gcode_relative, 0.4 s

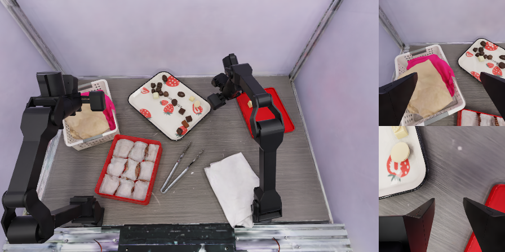R 474 -208 71, 18 12 -98, 55 -83 0, 39. L 353 309 284, 76 2 -65, 0 -100 -3, 86. Camera -115 -48 920, 48 0 -88, -1 -100 0

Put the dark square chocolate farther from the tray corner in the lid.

T1 G91 G1 X-12.1 Y107.4 Z2.2 A0.6 B-0.9 C18.0 S39.2
T2 G91 G1 X0.0 Y0.0 Z0.0 A0.0 B0.0 C0.0 S86.0
